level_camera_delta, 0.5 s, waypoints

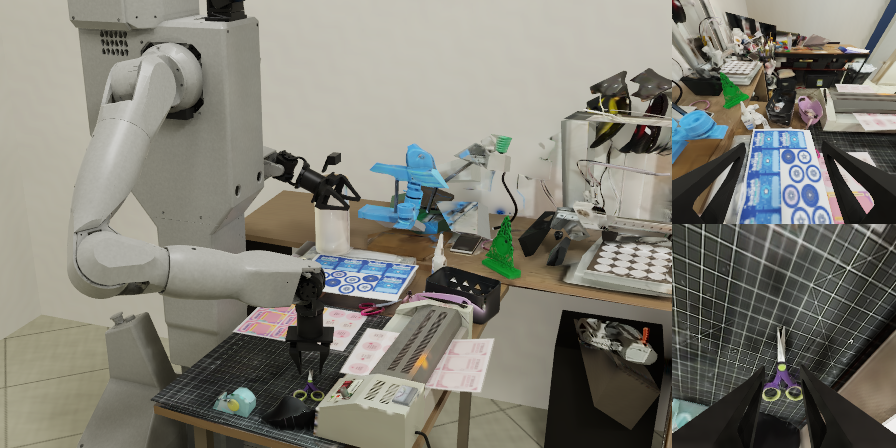R -56 900 1528, 0 100 0, 100 0 -5, 41. L 40 669 2002, 86 37 -34, -36 -1 -93, 89. Camera 933, 0 34 94, 100 0 0

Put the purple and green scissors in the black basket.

R499526491500497500499 L500500500500500500499
